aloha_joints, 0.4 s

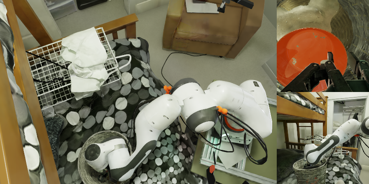R joints 19 51 23 -87 -10 134 43, 526 466 88, -15 15 -98, 4 99 15, 33. Camera 375 421 1291, 13 -34 -93, -94 -35 0
[0.332, 0.891, 0.409, -1.514, -0.172, 2.341, 0.745, 0.38]

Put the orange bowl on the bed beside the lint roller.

[0.344, 0.911, 0.400, -1.503, -0.172, 2.354, 0.744, 0.38]
